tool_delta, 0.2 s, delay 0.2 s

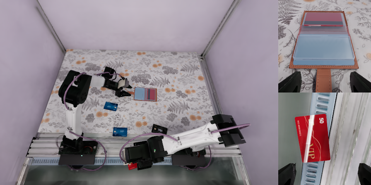R 31 770 63, -23 97 -2, -18 -2 98, 73. L -30 815 472, 89 45 -6, -6 -2 -100, 58. Camera 850, 4 87 49, 100 -4 0

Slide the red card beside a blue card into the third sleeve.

R516484503504502490499 L502498500500500501500
